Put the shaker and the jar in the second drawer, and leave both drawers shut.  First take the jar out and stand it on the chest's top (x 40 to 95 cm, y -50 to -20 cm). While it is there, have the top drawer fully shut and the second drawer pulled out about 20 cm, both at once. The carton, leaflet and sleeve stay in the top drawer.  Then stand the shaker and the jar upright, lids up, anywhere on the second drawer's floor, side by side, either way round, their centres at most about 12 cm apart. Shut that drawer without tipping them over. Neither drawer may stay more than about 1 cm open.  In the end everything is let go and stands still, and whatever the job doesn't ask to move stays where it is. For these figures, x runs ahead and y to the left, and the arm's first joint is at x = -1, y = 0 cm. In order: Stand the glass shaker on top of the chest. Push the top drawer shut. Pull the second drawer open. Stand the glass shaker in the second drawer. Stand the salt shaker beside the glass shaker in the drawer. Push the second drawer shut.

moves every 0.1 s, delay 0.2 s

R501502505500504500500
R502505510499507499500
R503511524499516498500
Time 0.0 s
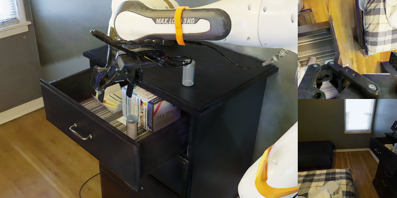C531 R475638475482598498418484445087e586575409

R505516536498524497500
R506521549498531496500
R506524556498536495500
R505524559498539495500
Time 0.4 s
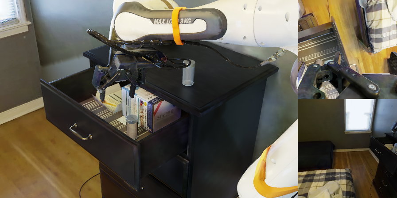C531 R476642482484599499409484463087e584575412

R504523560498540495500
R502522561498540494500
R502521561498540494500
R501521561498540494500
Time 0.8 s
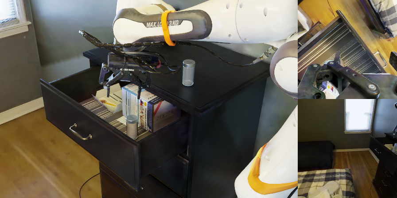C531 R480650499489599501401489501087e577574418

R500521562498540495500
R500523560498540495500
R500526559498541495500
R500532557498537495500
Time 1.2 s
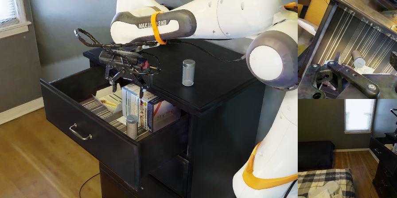C531 R482658515495600502409495540087e569575429

R500537556498533496500
R500545552499522497500
R500550549499513498500
R500544538500507499500
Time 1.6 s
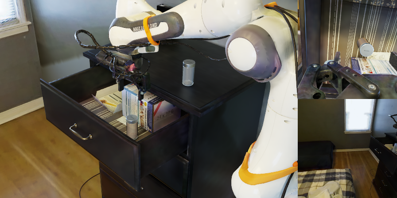C531 R484669530499600500427499568087e563578441

R499534529501504499500
R498518518
R497505511
R497497508
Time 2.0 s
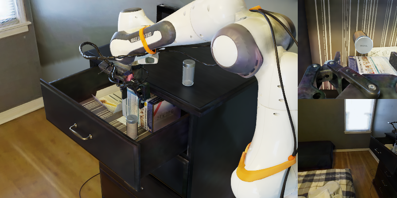C531 R485682538500600499430501572087e559581449

R498495506
R498495506
R499497504
R499499502
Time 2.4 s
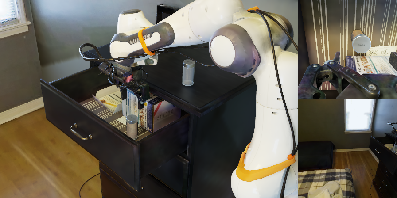C531 R484682540500600500431500572087e558582450

hold
hold
hold
hold
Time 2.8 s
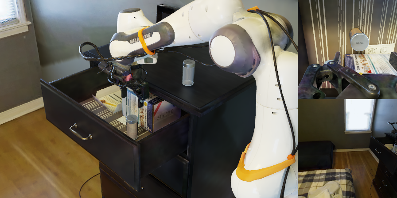C531 R484681540500600501431500573087e558582450

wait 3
R500506499
R500512499
R500526498
R499537498
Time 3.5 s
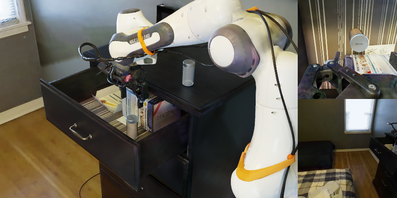C531 R484682540501600500431500573087e557582451

R499546499
R500550498
R501545499
R502539499
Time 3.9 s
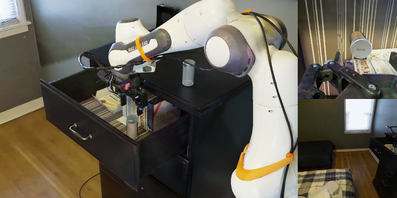C531 R483693540501600499431501573087e555584455

R502529499
R503521499
R503512499501500501460
R504506499501500501460
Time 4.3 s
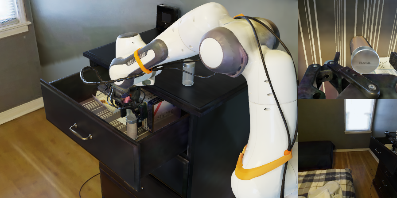C531 R482704540501600499431502572086e553587458

R504502500501500501460
R503501500502500501460
R503501500502500501460
R504501500502500501460
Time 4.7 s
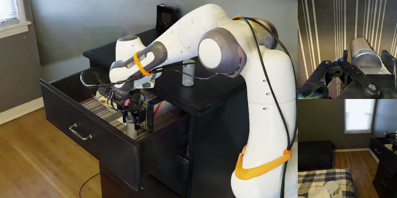C531 R482705539501600499431502572053e553587459

R504501499501500501460
R505501498501500500460
R505501497500500500460
R504501497
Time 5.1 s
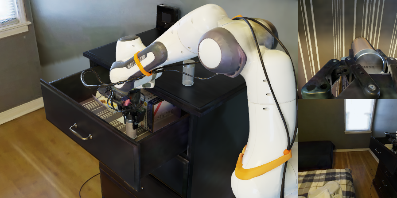C531 R482705540500600500431500573044e553587459

R504501497
R503501497
R502501498
R500495498
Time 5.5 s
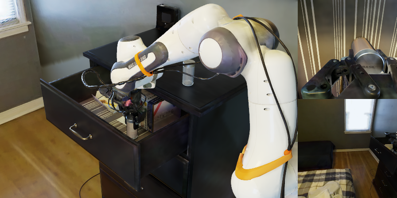C531 R483705540500600500431500573044e553587458

R500489499
R499475499
R499461499
R498456499
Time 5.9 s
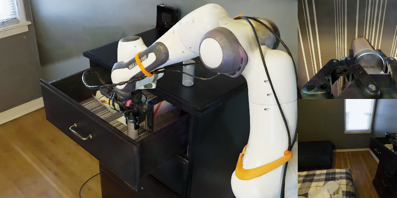C531 R484704540501600500431500573044e554586456

R497456499
R496467500
R495478500
R494487501
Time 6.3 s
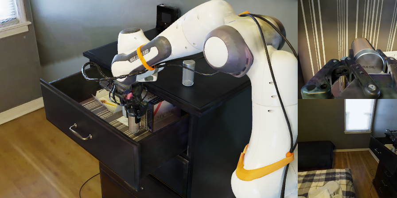C531 R485695539501600502431500573044e556584454

R494490501
R494492502
R495494502
R496498502
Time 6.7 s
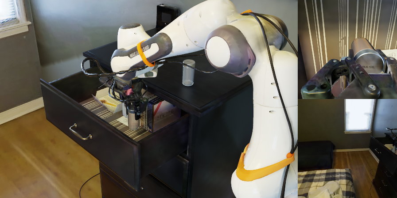C531 R484693539501600500431500573044e556583453

R497501501
R498503501
R499503501
R500502501
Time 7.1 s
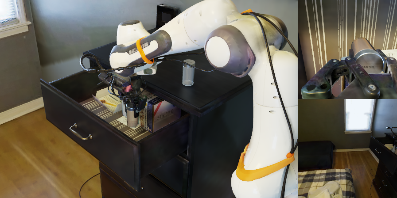C531 R483691539500600500431501573044e556583453

hold
hold
hold
hold
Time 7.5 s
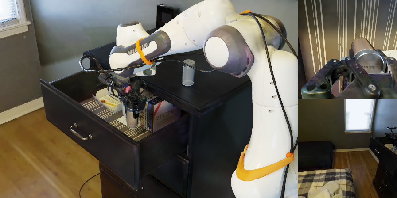C531 R483692540500600499431501573044e556584454

R501491500
R501484500
R501464499
R502446498
R502427497
R502415496
R503411498
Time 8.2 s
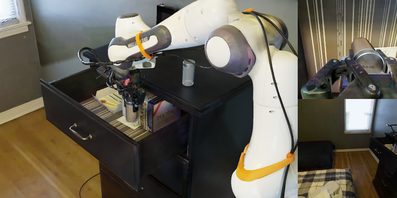C531 R483681540501600499431501573044e557583452

R504411500
R513423516
R522435532
R534460552
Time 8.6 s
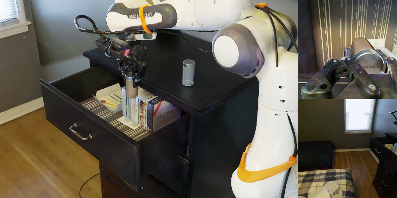C531 R484654540500600500431500572044e559581448

R542481567
R544498576
R543506579
R541510578
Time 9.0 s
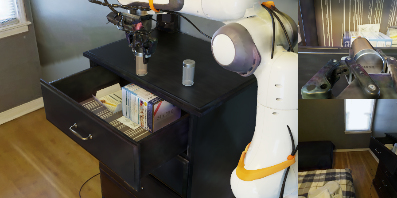C531 R496642555500600501431500572044e560583454

R540510578
R530520563
R521529549
R509531529
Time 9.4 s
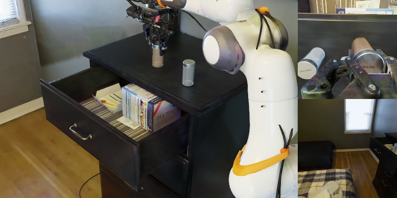C531 R510645576501600500431501572044e558590467

R501528516
R497521511
R498516508503501501490
R499511506503501501490
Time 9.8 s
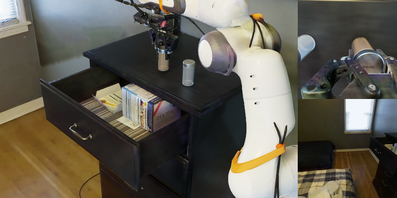C531 R512655582501600497431503572044e557596473

R500508504
R500505503
R501504502
R501504502
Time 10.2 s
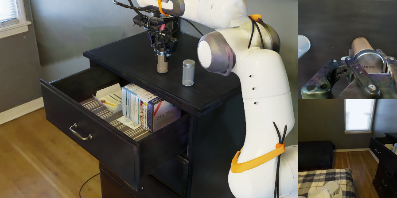C531 R512656583501600498431502572044e557596474

R501504500
R502504499
R502504498
R502504498
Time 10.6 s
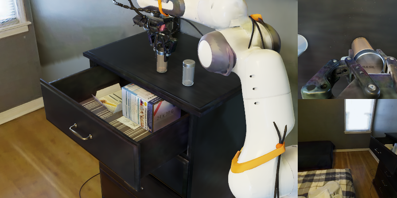C531 R512656584500600500431500572044e557596473

R502504498
R502504498
R502504499
R501504499
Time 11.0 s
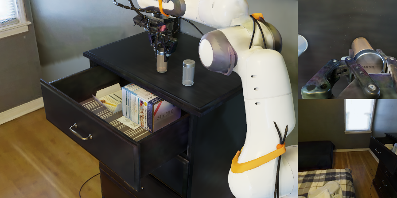C531 R512656584500600501431499572044e558595473

R501504499
R501504499
R501504499499500499531
R500504499499500499531
R500504499499500499531
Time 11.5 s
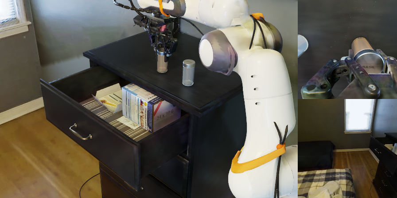C531 R512656584500600501431499572044e558595472

R499499501500500500522
R498494504501500500513
R497492505
R497492504
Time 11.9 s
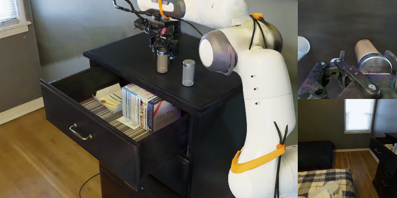C531 R513659583501600499431502572075e558595472

R498493504
R499496503
hold
hold
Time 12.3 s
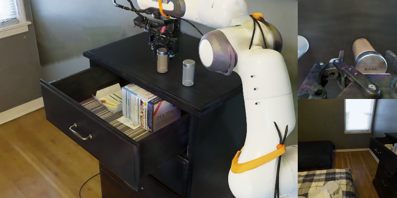C531 R512657584500600500431500572075e558595473

R501503500
R501502499
R501493499
R501483499
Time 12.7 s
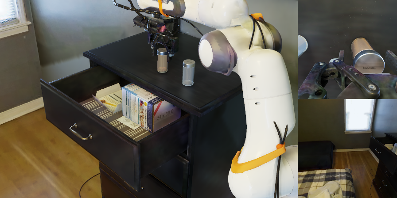C531 R512657584500600500431500572075e558595473

R498466496500498498500
R494453494501496497500
R483457482503487489496
R473466472504479481500
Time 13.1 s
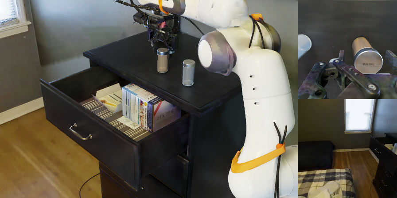C531 R512650582501600499431501572075e556596473

R462487458505472476488
R455503447505469473491
R456513440504467472485
R461517434503466472492
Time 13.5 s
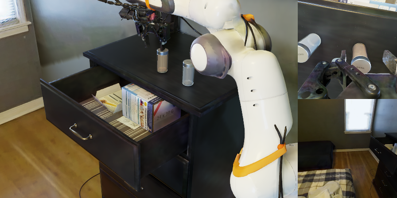C531 R500643573520598506419513557062e549595469

R465517432503466472485
R468515432503465472491
R469514432503465471485
R469514432503465471492
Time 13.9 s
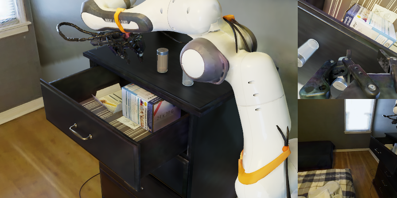C531 R484648554542588520412535531044e541593459

R468514433503465471485
R467514435503465471492
R465514436503465470485
R464514438503465470491
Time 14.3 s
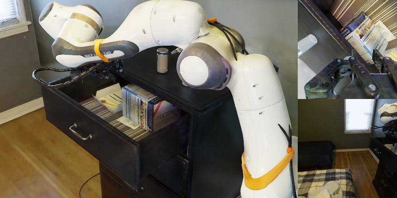C531 R470653534556573539419559506027e535592449

R461515439503465470485
R458517440503465470492
R461523446503465470485
R464528452503466469492
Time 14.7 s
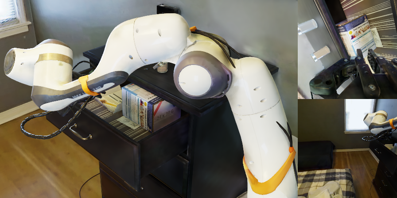C531 R457658514557555561440579486010e529594441

R474544464502473475492
R482558473501480481500
R495572490500488488500
R502580503499492493500
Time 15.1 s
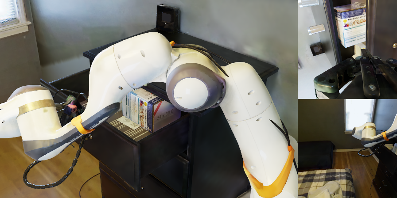C531 R447669499550539577466591477000e522598436

R513569516499494497500
R521555525499495499500
R524532526499495500500
R524514524498495501500
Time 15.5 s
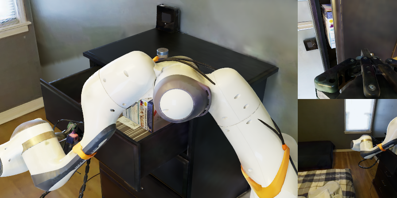C531 R449691502550534579472593477000e517604438

R521504519498495501500
R520499514497495501500
R520497512497494501500
R521498511497494501500
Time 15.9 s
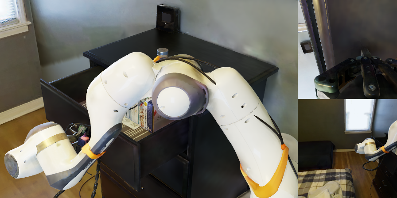C531 R455695510551534579472593478000e518604441

R527499517498495500500
R534499524499495499500
R546499535499496499500
R554499543499496499500
